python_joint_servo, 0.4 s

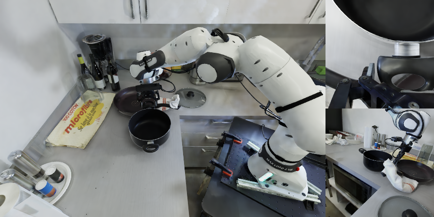R joints -2 58 -13 -70 22 112 32, 684 -85 90, -19 21 -96, 80 60 -3, 89. Camera 225 505 760, 38 -63 -68, -86 -52 0
arm.servo_j([-0.031, 1.010, -0.225, -1.225, 0.383, 1.954, 0.563])
arm.gripper.move(0.089)

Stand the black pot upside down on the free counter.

arm.servo_j([-0.025, 1.005, -0.215, -1.267, 0.396, 2.008, 0.551])
